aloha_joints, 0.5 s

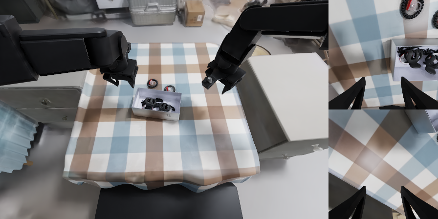R joints -84 30 107 -81 -28 68 28, 553 -167 125, -1 0 -100, 75 66 -1, 55. L joints 71 -35 -93 97 90 56 -69, 556 169 129, 0 0 -100, -13 -99 0, 56. Torso joints 219. Base. Camera 216 24 545, 49 0 -87, 1 -100 0
[1.242, -0.609, -1.624, 1.702, 1.573, 0.969, -1.203, 0.56, -1.467, 0.523, 1.861, -1.420, -0.487, 1.181, 0.483, 0.55, 0.219, 0.000, 0.000, 0.000]

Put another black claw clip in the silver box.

done
